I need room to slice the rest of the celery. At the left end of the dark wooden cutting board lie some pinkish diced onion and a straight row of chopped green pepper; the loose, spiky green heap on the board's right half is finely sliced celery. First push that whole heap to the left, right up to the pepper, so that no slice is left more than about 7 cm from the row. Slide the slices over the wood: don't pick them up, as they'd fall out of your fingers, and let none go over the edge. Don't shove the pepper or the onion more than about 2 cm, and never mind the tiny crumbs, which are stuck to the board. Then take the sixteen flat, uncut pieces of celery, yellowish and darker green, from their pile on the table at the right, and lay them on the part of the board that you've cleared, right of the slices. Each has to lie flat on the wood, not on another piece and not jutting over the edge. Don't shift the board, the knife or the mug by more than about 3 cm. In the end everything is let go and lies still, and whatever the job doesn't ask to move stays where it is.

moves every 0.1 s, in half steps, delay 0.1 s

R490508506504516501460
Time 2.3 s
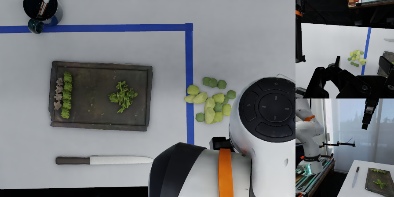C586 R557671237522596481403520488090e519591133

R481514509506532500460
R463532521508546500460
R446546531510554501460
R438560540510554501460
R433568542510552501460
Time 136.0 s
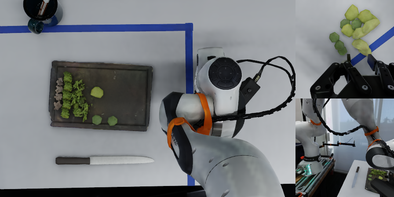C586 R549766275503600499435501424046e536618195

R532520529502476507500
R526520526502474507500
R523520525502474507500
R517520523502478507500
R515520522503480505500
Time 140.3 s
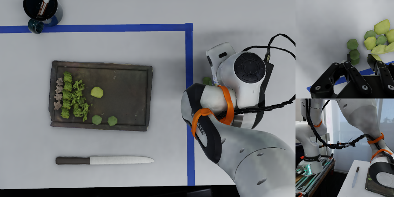C586 R560774279499600500464500407046e547627198

R505534514
R506534516
R506534516
R506532518
R508528519
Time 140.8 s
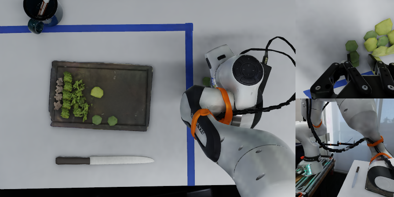C586 R559778279499600500464499407046e547629199

R508524519
R508520519
R508518519
R508518517
R507516514
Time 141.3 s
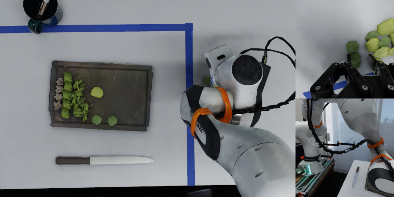C586 R560779279499600500464500407046e547630200

R504514509
R503508505
hold
hold
R501496498
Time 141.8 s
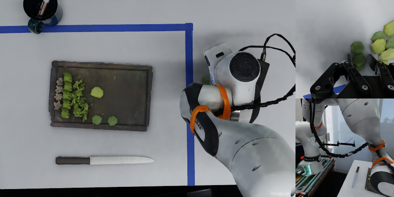C586 R560781281500600500465500406046e547632201

R499496496
R499496496
R499496496
R499496496
R499496496
R499498496
R499498496
R499498496
R499496496
R499496496
R499496498
R499496498
R499496498
R499496498
R499496498
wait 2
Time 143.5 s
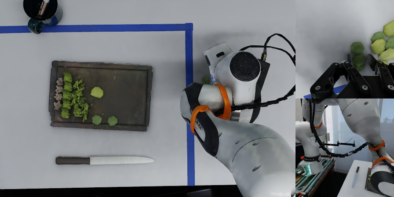C586 R560781281500600500465500407046e547632201

R499500498500500500460
R499504498500500500460
R498508499500500500460
R500508500500500500467
R499508502500500500471
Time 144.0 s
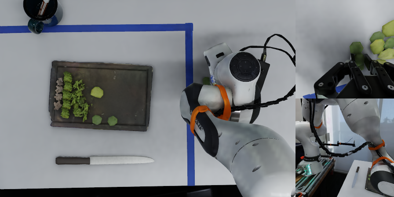C586 R560781281500600500465500406029e547632201

R499508502500500500471
R499508502500500500471
R499512502
R499516502
R499518502
R500500500
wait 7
R500490500
R500480500
R500462500
R498448499
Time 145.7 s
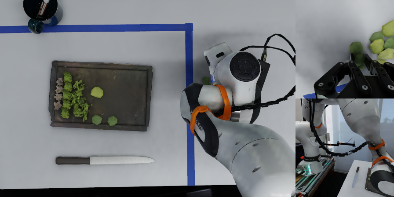C586 R560780281501600500465500406029e547631201

R496442499
R495442497
R480456489501518504490
R468470481501534504490
R440484470501544504490
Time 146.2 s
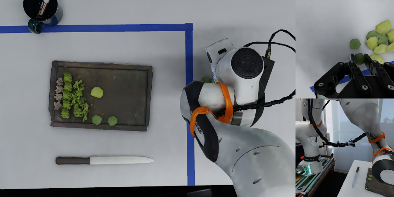C586 R560771281502600499462500408029e545625198

R418492464501546504490
R423494471503538503490
R423494471504536501490
R426492468504536501490
R420492465504536501490
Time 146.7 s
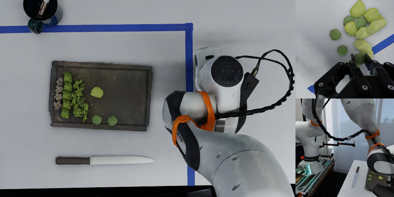C586 R547770275500600498440498420029e539621196

R441492474504528499490
R439492474504528499490
R435492473506530500490
R423492470506534502490
R440492476506528502490
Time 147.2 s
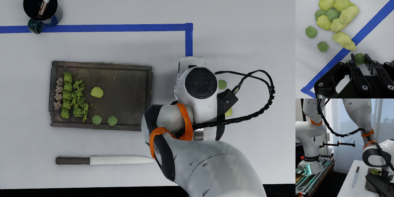C586 R533770268500600498427499432029e531617196

R438492476504528501490
R436492475504530499490
R425494472504534499490
R439494480504526499490
R435496479504528501490
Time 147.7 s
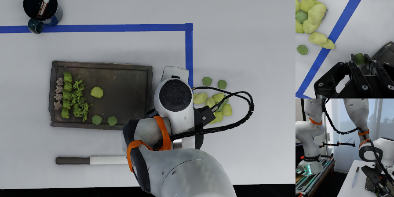C586 R520771262500600497416499446029e523614194

R436496477506530502490
R427498473506534502490
R443498481506526500490
R437498479504530499490
R439500482504536499490
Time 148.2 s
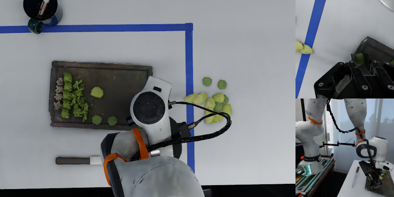C586 R506772256500600498408499461029e515613193

R441500482504536501490
R444502485504538501490
R454502488506536502490
R463502492506534500490
R476502498504526499490
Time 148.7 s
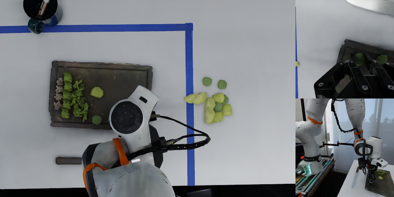C586 R495773251500600498402500482029e508612192

R481504501504530501490
R484506506504532501490
R488508507504534501490
R492508508504524501490
R492512508504514501490
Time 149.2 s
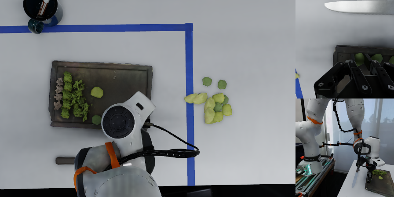C586 R491773249500600498400500500029e504612192

R493518511504508501490
R497520512504506499490
R496522514504504499490
R498522514
R498520516
